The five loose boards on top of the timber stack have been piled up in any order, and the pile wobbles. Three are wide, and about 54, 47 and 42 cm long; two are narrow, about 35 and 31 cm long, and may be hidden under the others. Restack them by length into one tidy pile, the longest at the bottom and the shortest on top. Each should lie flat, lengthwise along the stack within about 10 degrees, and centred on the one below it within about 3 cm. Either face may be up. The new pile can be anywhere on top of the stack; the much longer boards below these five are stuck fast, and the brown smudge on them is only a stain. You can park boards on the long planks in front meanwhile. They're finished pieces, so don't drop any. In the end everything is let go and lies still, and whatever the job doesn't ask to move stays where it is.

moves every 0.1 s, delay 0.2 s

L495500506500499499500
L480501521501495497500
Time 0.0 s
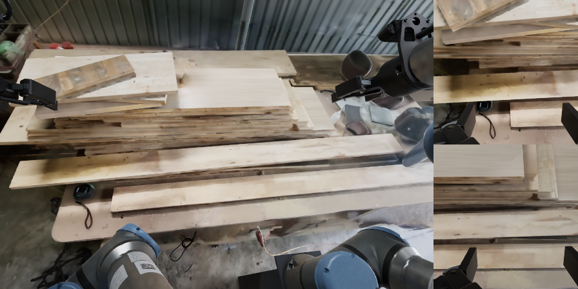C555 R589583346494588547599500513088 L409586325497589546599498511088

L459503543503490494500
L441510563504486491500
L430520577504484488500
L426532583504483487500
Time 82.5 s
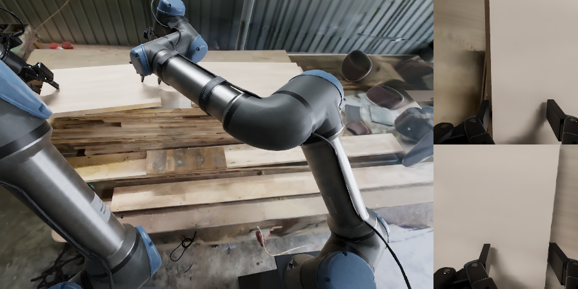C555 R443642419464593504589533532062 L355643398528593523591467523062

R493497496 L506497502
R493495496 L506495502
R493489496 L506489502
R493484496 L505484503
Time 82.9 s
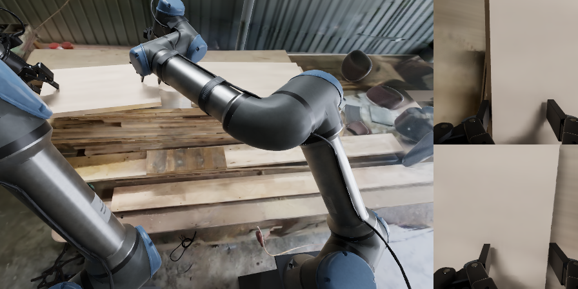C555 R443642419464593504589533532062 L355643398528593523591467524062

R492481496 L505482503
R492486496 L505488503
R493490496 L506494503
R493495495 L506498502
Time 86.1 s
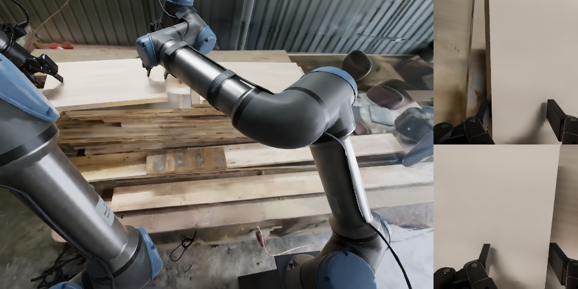C555 R451635420464593504589533531062 L363635400528593522592467522062

R510490499 L523493506
R505492499 L518494505
R505492498 L518495505
R506491498 L519495505
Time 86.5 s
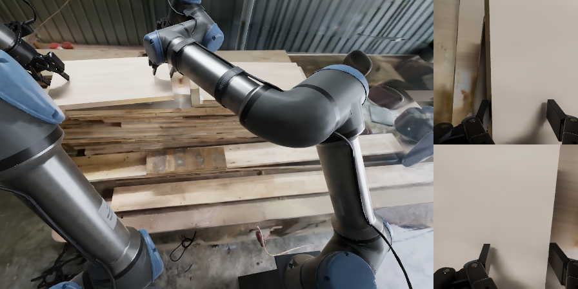C555 R457634421464593504589533531062 L369634401528593522592467522062

R510490499500500501500 L523494506
R510490499 L523493506
R510491498 L523493506
R511491499 L524493506501502499500
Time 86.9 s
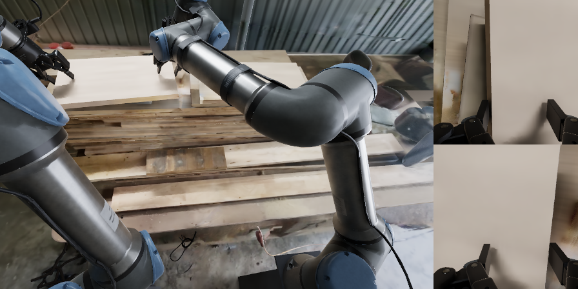C555 R461632421465593504589533531062 L373632402528593522592467522062

R510491499 L523493506
R510491499 L523493505
R506492498 L518495504
R506492498 L519495504
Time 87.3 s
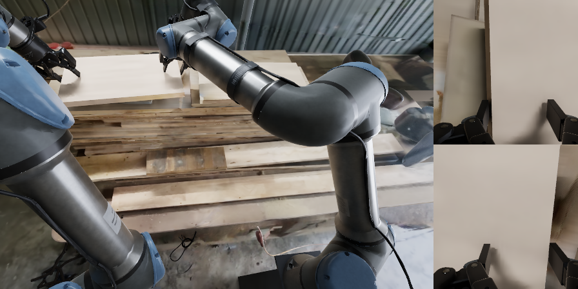C555 R467630422465593504590532530062 L379630403528593522592467521062

R507492498500500502500 L519494505
R510491498 L523493506
R510491499 L523493506
R510491499 L523493505
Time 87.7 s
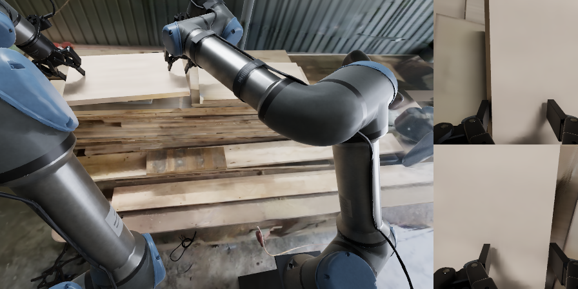C555 R472629423464593504590533530062 L383629404528593522592467521062

R510491499 L523493505
R510491499 L523493505
R510491499 L523494505501502499500
R506492498500500501500 L518495504
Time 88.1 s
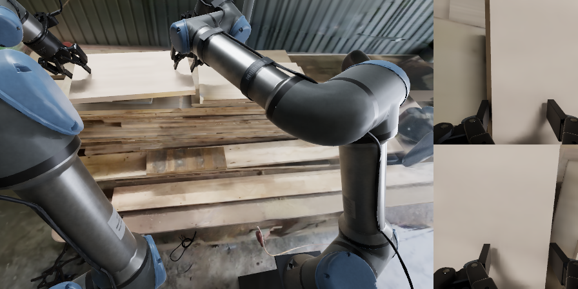C555 R477627424464593505590533530062 L389627405528593522592467521062

R506494498 L519497504
R507495499 L520497505
R511496500 L524497505
R511496500 L524497505
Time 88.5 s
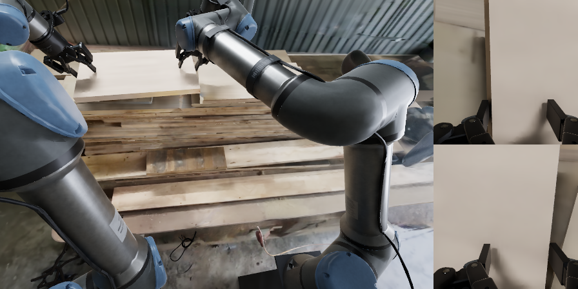C555 R482626424465593505590533529062 L394627406529593522592467520062

R511496499 L524498505
R511496499 L524498505
R510496499 L523498505
R506496499 L519498504
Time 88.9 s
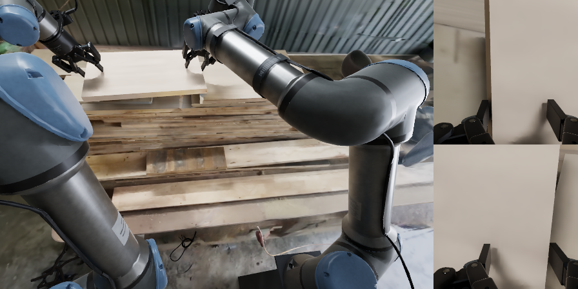C555 R488626425465594505590532529062 L400626407529593522592467520062

R506496499500500502500 L519498504
R508495500 L521498504
R511495500 L524498505500502499500
R511495500 L524498505
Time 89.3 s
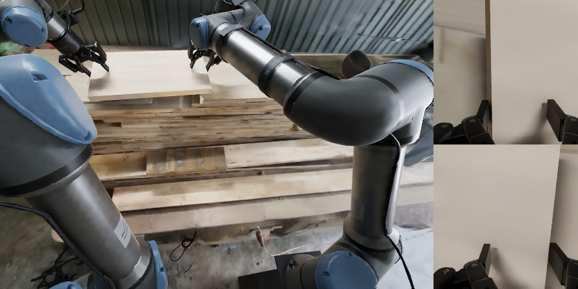C555 R493626425465593505590533528062 L404626408529593522592467520062

R510496499 L523498505
R510496499 L523500504
R510496500 L523499504
R507496499 L520499504
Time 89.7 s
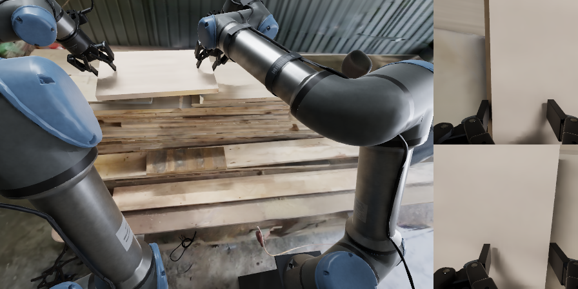C555 R499626426464593505590533528062 L410626409529593522592467519062

R507496499 L520498504
R508496499500500501500 L521498504
R510496499 L523498504
R511496500 L524498505
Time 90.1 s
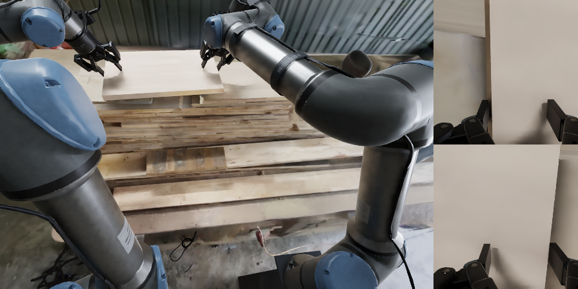C555 R504626427464593505590533528062 L415626410529593522592467519062

R511497500 L524498505
R511496500 L524498505501502499500
R510496499 L523498504
R507496499 L520499504
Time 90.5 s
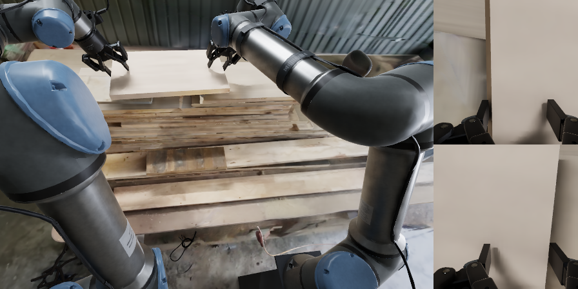C555 R509626428465593505591532527062 L420626411529593522592467519062

R507497499 L520499504
R508497499500500502500 L521499504
R510496500 L524499504
R510496500 L524500504
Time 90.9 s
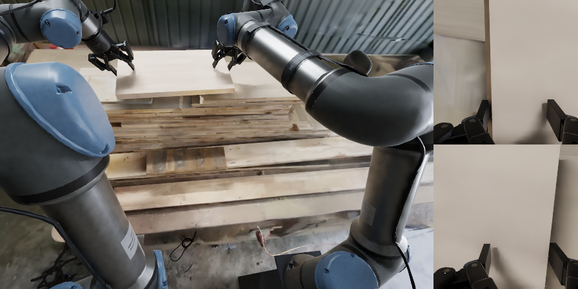C555 R515626428465593505591533527062 L426626413529593522593467518062

R510495501 L523500504
R511496500 L524500504
R511496500 L524500505
R507496499 L520499504
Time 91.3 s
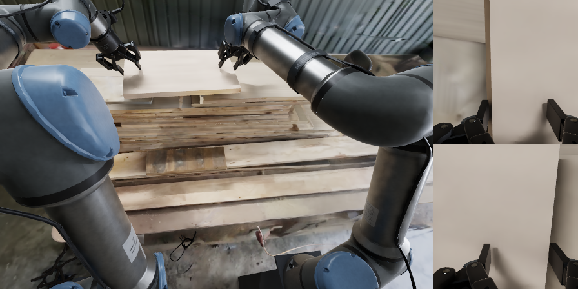C555 R521626429464593505591533527062 L432626413529593522593467518062

R506496499 L519499504
R507496500500500501500 L520499504500502499500
R510496500 L523499505
R511496500 L524499505
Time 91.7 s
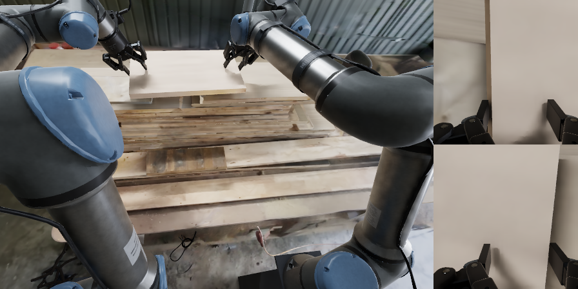C555 R526626430464593506591533527062 L437626414529593521593467518062

R511496500 L524499504
R511496501 L524498505
R510497500 L523499505
R507497500 L520499504
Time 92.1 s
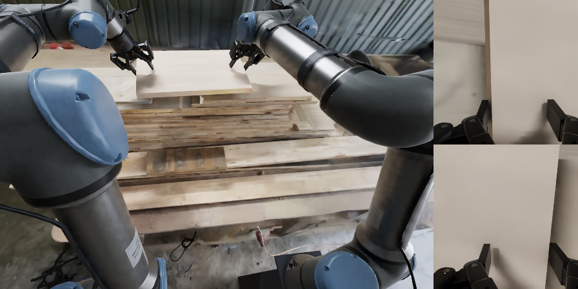C555 R532626431465593506591533526062 L443626416530593521593467517062

R507496500 L520499504
R508496500500500502500 L521498504
R510496501 L523498505
R510496501 L523499505501502499500
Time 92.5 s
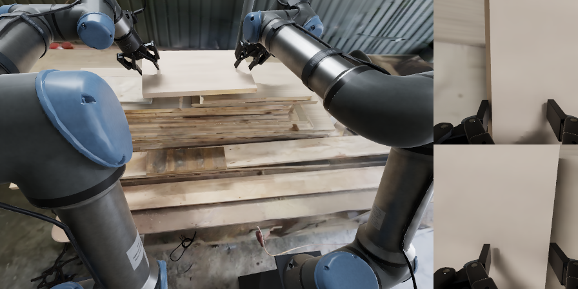C555 R537626431465593506591533526062 L448626417530593521593467517062

R510496501 L523499505
R511496501 L524499505
R510496501 L523498505
R506496500 L519499504
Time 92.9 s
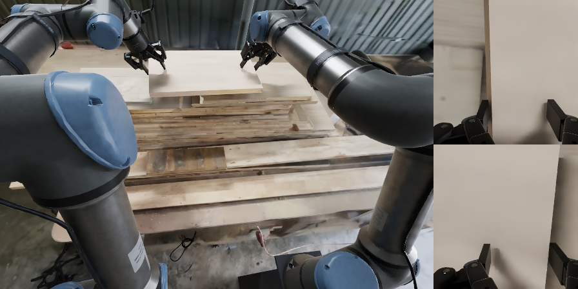C555 R543626432465593506591533525062 L454626418530593521593467516062

R506496500 L519499504
R508496501500500501500 L521499504
R511496501 L524498504
R511496502 L524498504
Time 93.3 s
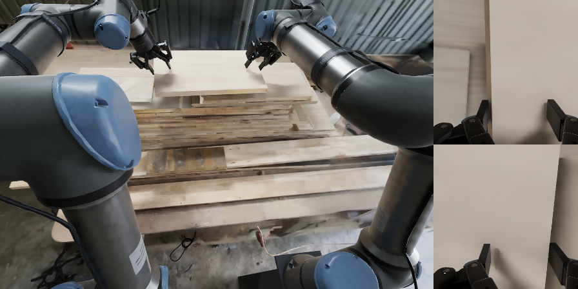C555 R548626433465593506591533525062 L459626419530593521593467516062

R510497501 L524498504
R510497502 L524499505
R510498501 L523499504
R506498501 L520499504501502499500
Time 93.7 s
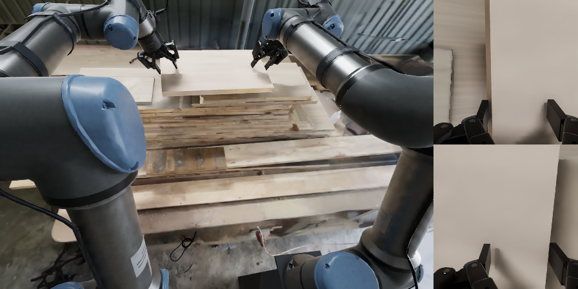C555 R554626433465593506591533525062 L465626420530593521593467516062

R507498501 L520498503
R507498502500500502500 L520498504
R511498502 L524498504
R510498502 L523499505
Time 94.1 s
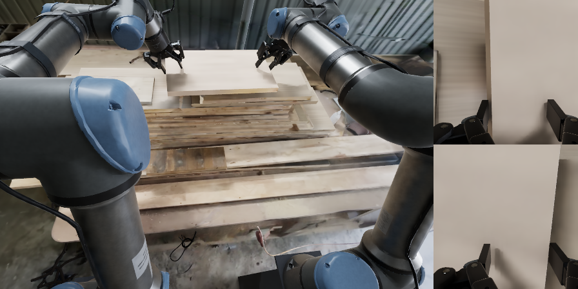C555 R559626434465593506591533524062 L470626421530593521593467515062

R510498501 L524499504
R510498502 L523499504
R511498501 L524498504
R507498502500500501500 L520498504
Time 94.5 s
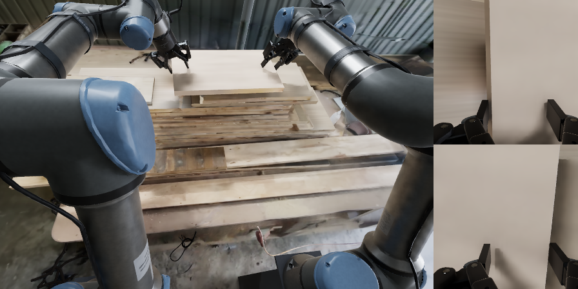C555 R565626435464593506591533524062 L475626422530593521593467515062

R507498501 L520498503
R507498502 L520499503500502499500
R511498502 L524499504
R511498502 L524499504
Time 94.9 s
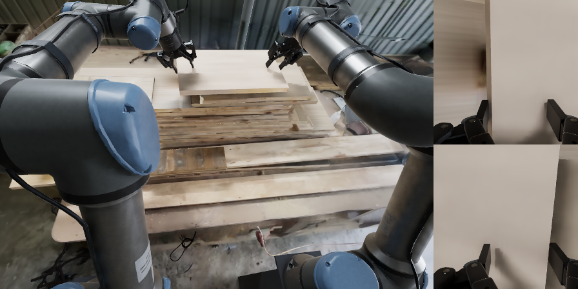C555 R569626435465593507591533523062 L480626423530593521593467515062

R511498502 L524499503
R510498502 L523499503
R510499502 L523499503
R506499501500500501500 L519499502
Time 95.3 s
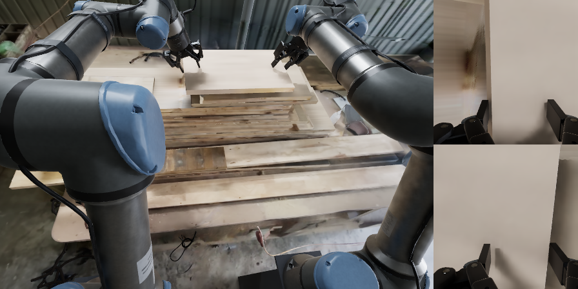C555 R576626436465593507592533523062 L486626424530593520593467514062

R507500501 L520500502
R507500502 L520501503
R511502502 L524502504
R510502502 L523501504
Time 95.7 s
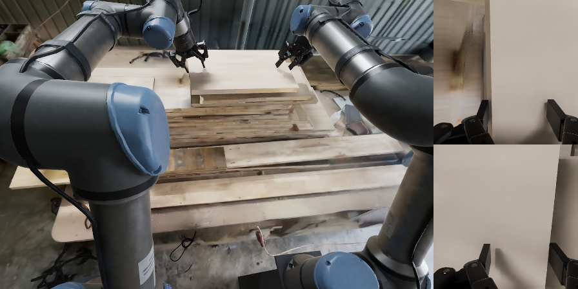C555 R580626437465593507592533523062 L491627425530593520593467514062

R511502502 L524502503501502499500
R508501502500500502500 L522501503
R509501502 L522502503
R508502502 L521501503
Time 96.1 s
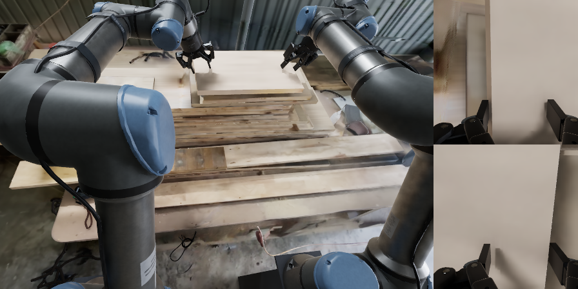C555 R586627438465593507592533523062 L497628426530593520593467513062

R510502503 L523502503
R510502502 L523502504
R510502502 L524502504
R509502502500500501500 L522502503
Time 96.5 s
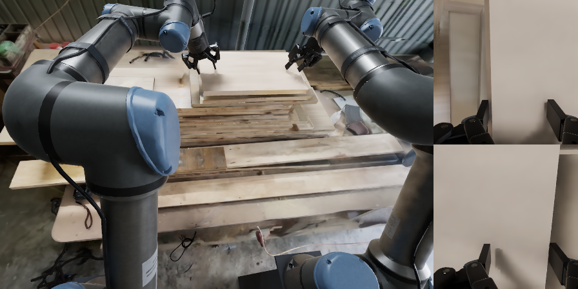C555 R592629438465593507592533522062 L502629427530593520593467513062

R503504502 L516504502
R498508501 L510508501
R495509500 L506509500
R495509500 L506508499
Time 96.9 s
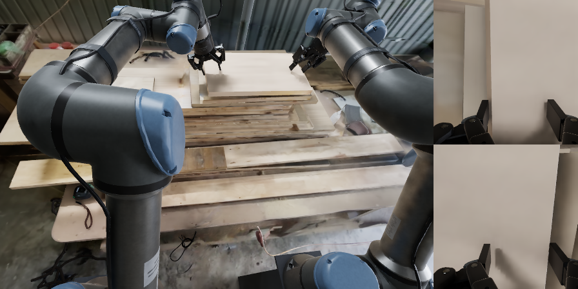C555 R595630439465593507592533522062 L506631428530593520593467513062

R496505500 L505505500
R497503500 L505503500
R500502500 L501503500
R503502500 L497503500
